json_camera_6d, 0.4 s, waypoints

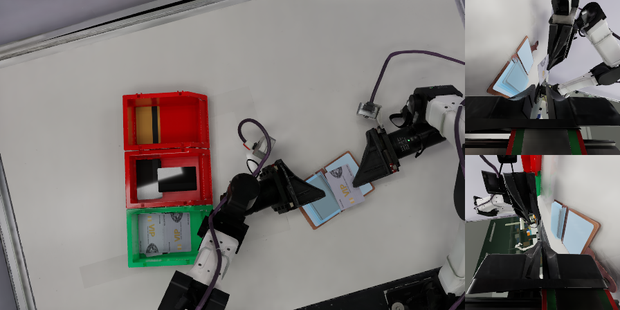R 262 52 1090, -90 39 19, 22 3 98, 0. L 173 79 1083, 90 -31 31, 26 -20 -94, 26. Camera 1162, 0 -11 -99
{"right": {"position": [0.262, 0.052, 1.090], "rotation": [-0.372, -0.922, 0.111, 0.215, 0.031, 0.976], "gripper": 0.000}, "left": {"position": [0.173, 0.079, 1.083], "rotation": [-0.358, -0.928, 0.101, 0.260, -0.204, -0.944], "gripper": 0.026}}

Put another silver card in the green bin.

{"right": {"position": [0.262, 0.052, 1.090], "rotation": [-0.372, -0.922, 0.111, 0.215, 0.031, 0.976], "gripper": 0.000}, "left": {"position": [0.210, 0.067, 1.099], "rotation": [-0.353, -0.930, 0.105, 0.265, -0.207, -0.942], "gripper": 0.027}}
